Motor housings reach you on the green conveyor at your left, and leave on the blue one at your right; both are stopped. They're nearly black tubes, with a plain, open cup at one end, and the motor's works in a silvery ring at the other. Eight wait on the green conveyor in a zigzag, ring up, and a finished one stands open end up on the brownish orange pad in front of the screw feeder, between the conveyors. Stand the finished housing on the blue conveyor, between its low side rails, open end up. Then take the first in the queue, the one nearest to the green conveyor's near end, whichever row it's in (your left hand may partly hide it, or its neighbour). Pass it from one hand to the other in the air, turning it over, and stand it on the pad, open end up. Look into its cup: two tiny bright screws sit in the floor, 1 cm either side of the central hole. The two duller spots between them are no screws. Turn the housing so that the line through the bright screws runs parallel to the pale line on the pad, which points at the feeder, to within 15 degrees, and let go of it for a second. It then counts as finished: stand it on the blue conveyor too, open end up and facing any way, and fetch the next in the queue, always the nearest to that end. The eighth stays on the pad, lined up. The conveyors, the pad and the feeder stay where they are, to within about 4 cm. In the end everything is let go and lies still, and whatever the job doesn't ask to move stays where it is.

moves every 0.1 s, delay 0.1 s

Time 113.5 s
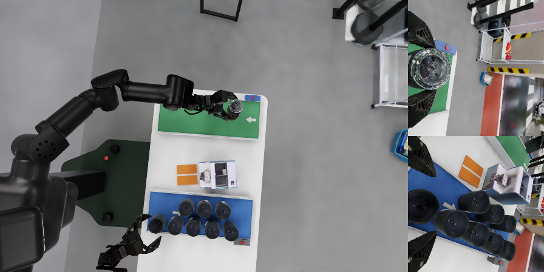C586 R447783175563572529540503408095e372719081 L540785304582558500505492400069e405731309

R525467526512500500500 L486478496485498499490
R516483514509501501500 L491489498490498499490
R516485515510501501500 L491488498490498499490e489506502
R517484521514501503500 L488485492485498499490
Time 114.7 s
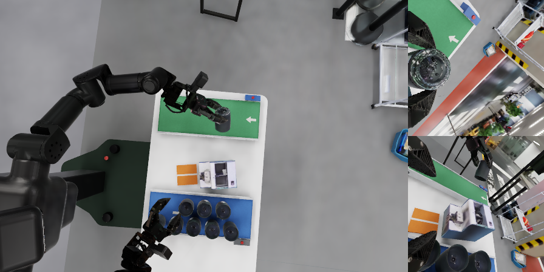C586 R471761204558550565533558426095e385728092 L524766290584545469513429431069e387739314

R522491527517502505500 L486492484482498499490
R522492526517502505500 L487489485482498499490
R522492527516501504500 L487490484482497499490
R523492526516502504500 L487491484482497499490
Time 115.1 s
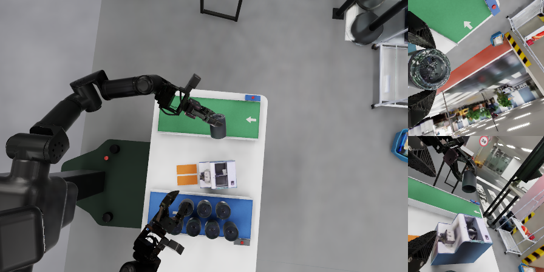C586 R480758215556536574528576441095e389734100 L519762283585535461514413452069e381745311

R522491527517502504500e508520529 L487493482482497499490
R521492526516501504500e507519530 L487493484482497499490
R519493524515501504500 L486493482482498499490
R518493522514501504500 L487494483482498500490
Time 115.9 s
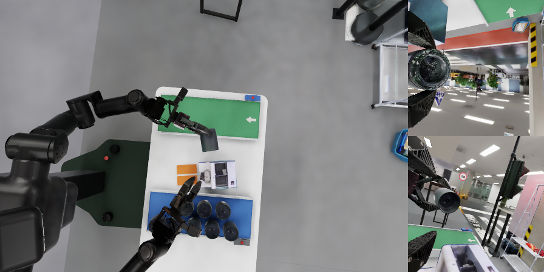C586 R495752233556510582519595475095e396744120 L508756267588513455515401502069e368759295

R512493513507501501500 L492495488490499499490
R511495512505501501500 L492497489492499500490
R508496508 L495497494496499500490
R506496507 L495499493497500500490
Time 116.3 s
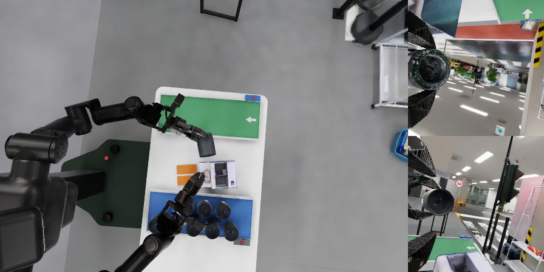C586 R499751238557505582517597483095e399745126 L505755263589506455514402515069e364762289

R507496507502500501500 L495498493497500500490
R505496507 L496499493
R504497507 L496499494
R504497507 L496499495499500500490e493498504
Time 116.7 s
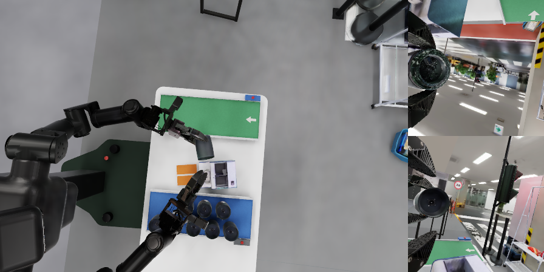C586 R502750240558504582516597484095e401744129 L504754260589505455515403518069e363763287

R504497508 L496499494e493497506
R503498507e508493502 L496499493499500500490
R503498507e508492501 L496498494
R502499503 L497499497
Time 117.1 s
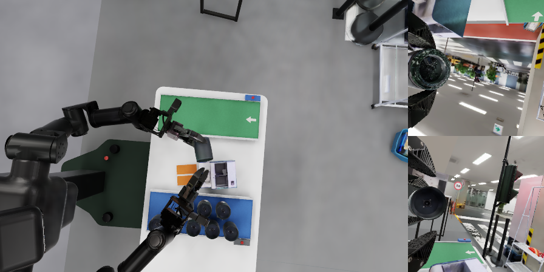C586 R503750243557504582516598485095e403743130 L502754258589504455515403519069e361763288

R502499500
hold
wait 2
R500499503502500498500 L500500499500500501490
R499499506502500496500 L500500499500501503490
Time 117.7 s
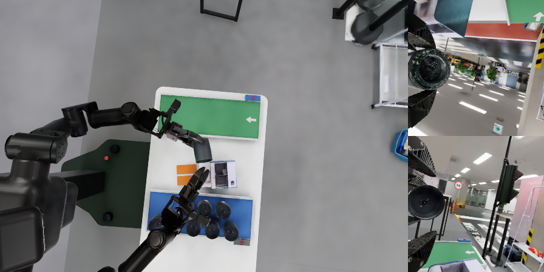C586 R503749243557503582517597485095e404742131 L502754258589505455515403520069e360763288

R497501509502498491500 L500500497498502508490
R497500511502497487500 L501500497498502512490
R498503511502498485500 L501497495498503513490e510496510
R497500513503497483500 L501497494498503515490e513496511
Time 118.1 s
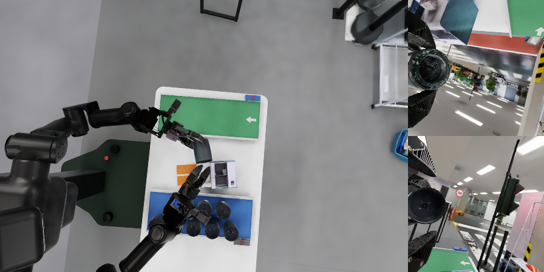C586 R503749246555491583532594489095e404742134 L501756257587516453529407522069e362762288

R497502512502497485500 L500498494498503514490
R499502510502498488500 L500495493498503512490
R499501510501499493460 L501497497499502508490
R498502510500500498460 L502495498499501504490
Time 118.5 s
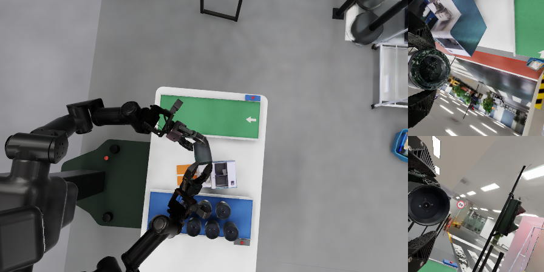C586 R502749250549478584550586493093e406742141 L501756255580531449548415523069e366761291

R499499506500500499460e504495502
R499500503500500500460e504495499 L500497499
R498500502499499500460 L500498498
R498500502500499500460 L500498498
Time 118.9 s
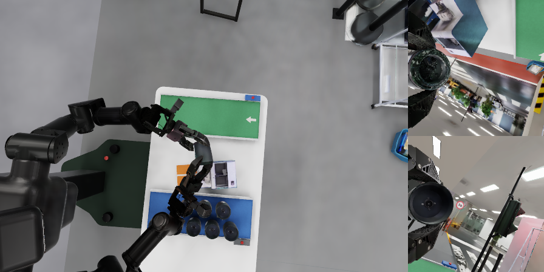C586 R502749252549477584551586493069e407741142 L501756255579533449550417524069e368761291

R498501502500499500460 L499498499501501500525
R498502502 L499499500501501500525
R499502495 L497499505500500500523
R500500486 L495502513500499501512
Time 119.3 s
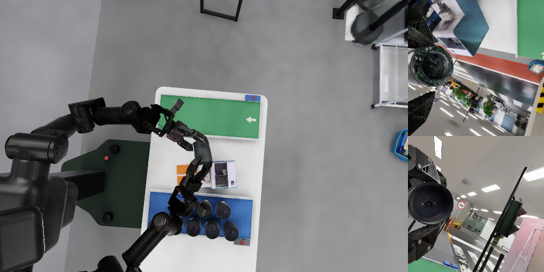C586 R501749252548478585551586494069e407741141 L501755254579533448550416523086e368761292

R496508479495503501490 L491504522
R491515476490505501490 L489504528
R488518479486506502490 L490504531
R488518483484507503490 L490505529
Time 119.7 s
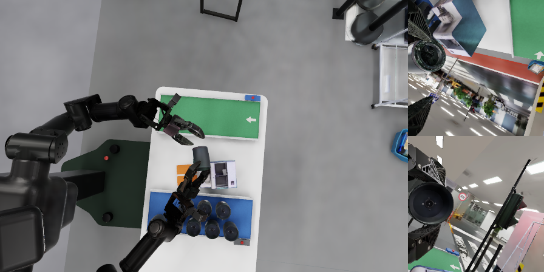C586 R499754245553488584549585481069e404742132 L498754261579532447550416523094e365760294

R486513487484506502490 L491505525
R486514488483506502490 L491505524
R487514488483507502490 L492505522
R487512490483507502490 L493506521
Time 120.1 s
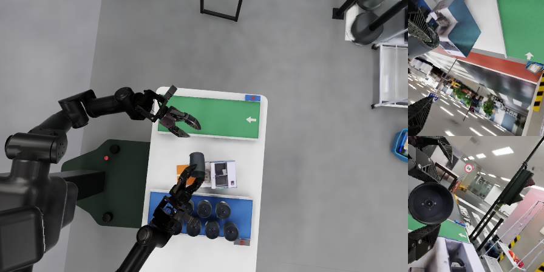C586 R494763239562513578541579455069e400742122 L494754269579532447550416523094e361758297

R487514490483507502490 L493505519
R487513491484506502490 L493505518
R488514491483506503490 L494505516
R489515492483506502490 L495505515e499502497
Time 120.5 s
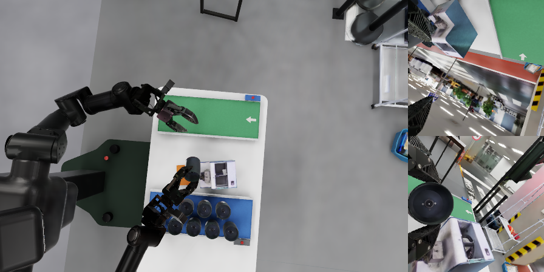C586 R489771234568535564531566431069e400740119 L492754275579532448550416523094e359757299

R489515493483506502490 L495504514e500503496
R488517495483506503490 L497502513
R490515497483506502490 L499502509
R491516497483506502490 L499504505
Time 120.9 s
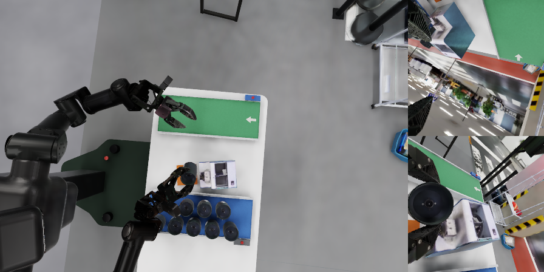C586 R485780229572553545519546414069e403739122 L490754279579533448550416523094e359757298

R491518498483506502490 L499504503
R493520497483507503490 L499503503
R494521498483507503490 L499504503e503504493
R495521498482506503490 L500504503e504505492
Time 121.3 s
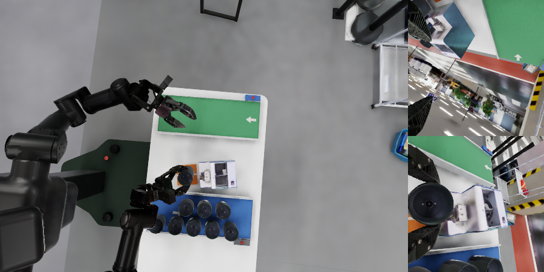C586 R481788227572566521508523403069e406739131 L490755279579533448550417523094e359757298

R496520499485505502490 L501500502
R498519500488504502490e500504527
R499519499492503501490
R499518500496502501490
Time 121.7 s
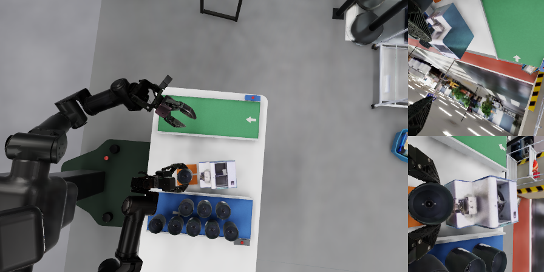C586 R480796226571570502500503400069e408739142 L490755279579533448550417523094e360758296

R499517499
R499515500 Le504504493
R500514501 Le505504493
R500513501
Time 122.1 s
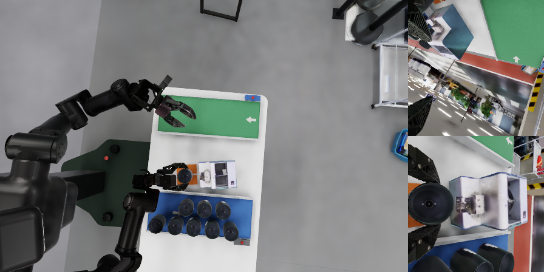C586 R479803225571571499499500400069e407741145 L490755279579534448551417523094e360759295

R500511501
R500509501
R501505501501501500526
R500503501501500500526
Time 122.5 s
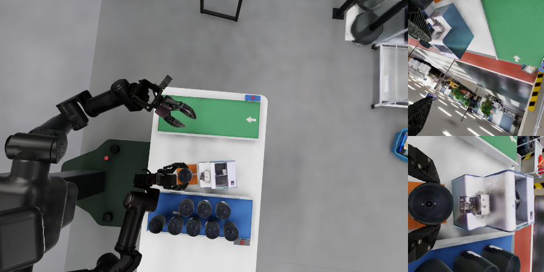C586 R479807225571571499499500400070e406742146 L490755280579533448550417523094e360759295

R499503501500500500524
R500501500500500500513
R499496500
R497491500
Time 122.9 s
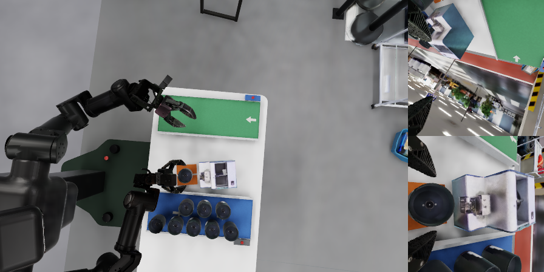C586 R479807225571571499499500400095e406742146 L490755280579533448551417523094e360760294

R493478500 Le504503495
R491471499 Le504503495
R494475501
R496480500
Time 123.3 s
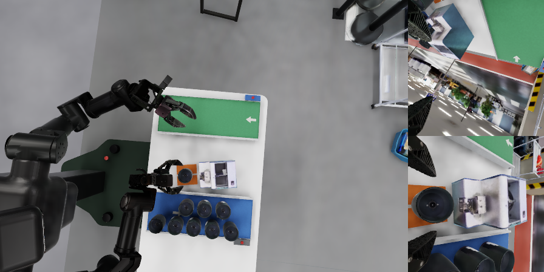C586 R476799226571571499499500400095e407741144 L490755279579533448551417523094e361760293

R495483499
R496483499
R497487499
R498489499
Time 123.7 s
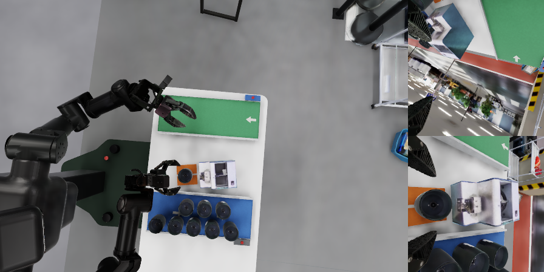C586 R474793226571571499499500400095e408740143 L490755280579533448550417523094e361760293

R498491499
R500494500
R500495500
R499494499
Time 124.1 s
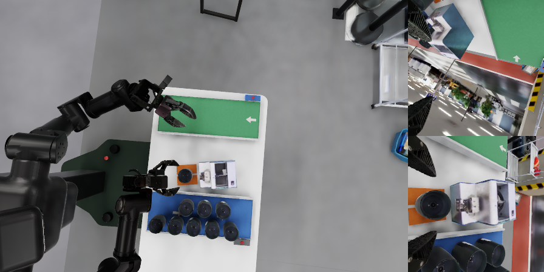C586 R473790226571571499499500400095e408739142 L490755280579533448551417523094e361760293

R498492500e506492498
R499493499e507491498
R501495499
R500499499
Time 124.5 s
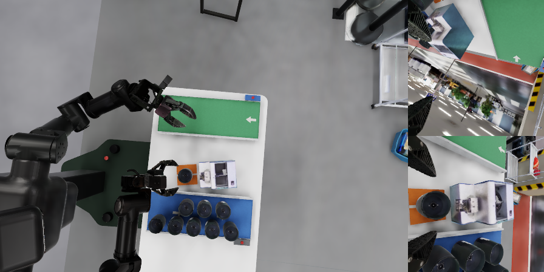C586 R472787226571571500499501400095e410737142 L490755279579533448551417523094e361760293

hold
hold
hold
hold
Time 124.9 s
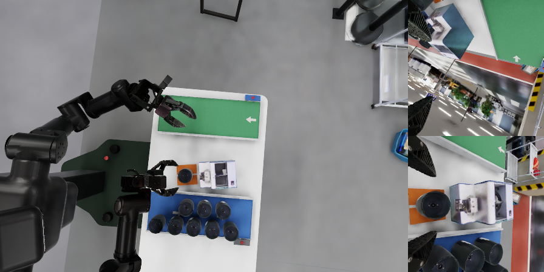C586 R472787226571571500499500400095e410737142 L490755279579533448551417523094e361760293

hold
hold
hold
hold
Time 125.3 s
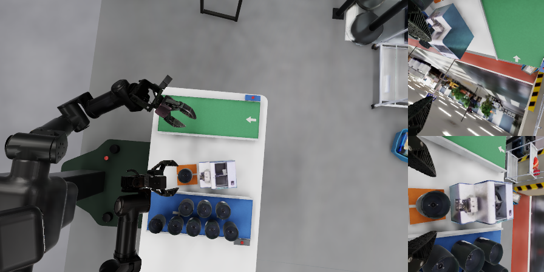C586 R472787226571571499499500400095e410737141 L490755279579533448551417523094e361760293

hold
hold
hold
hold
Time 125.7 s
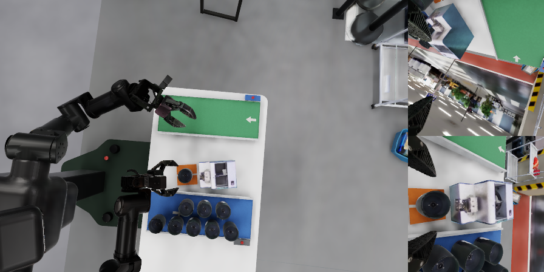C586 R472787225571571499499500400095e410737141 L490755279579533448551417523094e361760293

done
